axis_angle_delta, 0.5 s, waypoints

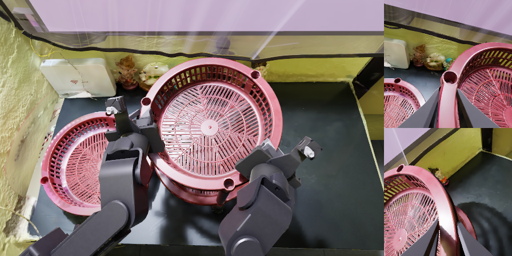R 467 -298 294, 81 -28 -51, -51 -77 -39, 22. L 542 -33 299, 92 -5 -39, 4 -98 21, 23. Camera 266 -146 793, 44 2 -90, 1 -100 -1

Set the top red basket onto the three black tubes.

right position: 0.5 0.0 -1.4; rotation: 0.67 0.74 -0.01 4.1; gripper: 0.0
left position: 0.6 -0.1 0.0; rotation: 0.80 0.60 0.04 3.5; gripper: 0.0
